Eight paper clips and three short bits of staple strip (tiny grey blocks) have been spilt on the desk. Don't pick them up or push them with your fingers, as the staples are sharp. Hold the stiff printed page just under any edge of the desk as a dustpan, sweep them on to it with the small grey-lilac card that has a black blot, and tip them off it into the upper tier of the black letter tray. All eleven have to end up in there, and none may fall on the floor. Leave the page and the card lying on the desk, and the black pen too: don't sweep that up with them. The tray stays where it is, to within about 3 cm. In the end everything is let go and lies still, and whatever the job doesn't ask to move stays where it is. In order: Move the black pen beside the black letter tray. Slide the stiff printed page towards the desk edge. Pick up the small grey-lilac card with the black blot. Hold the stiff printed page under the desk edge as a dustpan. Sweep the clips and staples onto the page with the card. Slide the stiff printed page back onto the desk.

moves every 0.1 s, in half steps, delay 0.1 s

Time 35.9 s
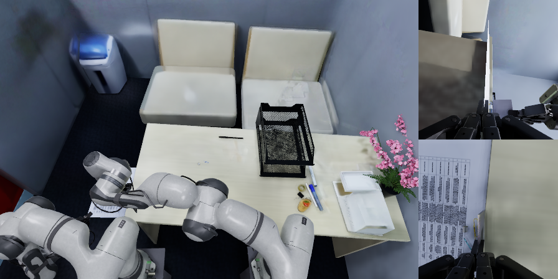C557 R397806365510599501599490503003e499717318 L351832348562488578480402502002e342728305

R486500501499500506498 L506498499
R496470502 L506498499
R500444502 L506498499
R504452500 L506498499
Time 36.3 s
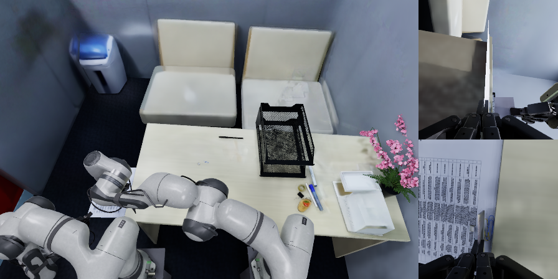C557 R394804365506600501600494503003e499717318 L351832348562488578480402502002e342728305

R506484499 L506498499
R504510500 L506498499
R500504502 L506498499
R500492502 L506498499
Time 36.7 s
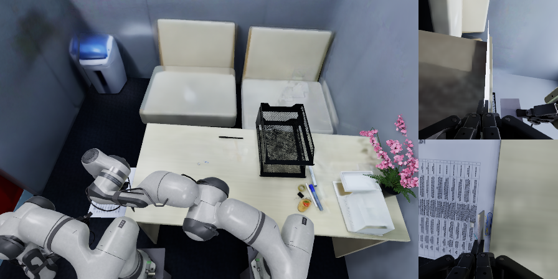C557 R394801365506600500600494503003e500715318 L351832348562488578480402502002e342728305

R502494502 L506498499
L506498499
L506498499
L506498499
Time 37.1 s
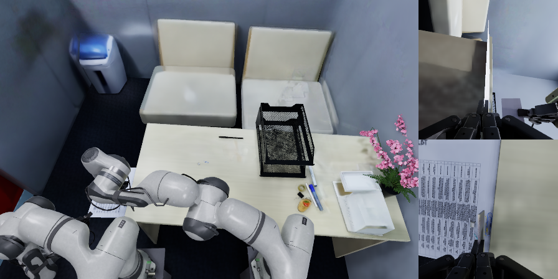C557 R394800365506600500600494503003e500713318 L351832348562488578480402502002e342728305

L506498499
L506498499
L506498499
L506498499
R526500499500500498498 L506498499
R554500500502502496498 L506498499
R597500500501502492498 L506498499
R618498497501502490498 L506498499
R629504498501502490498 L506498499
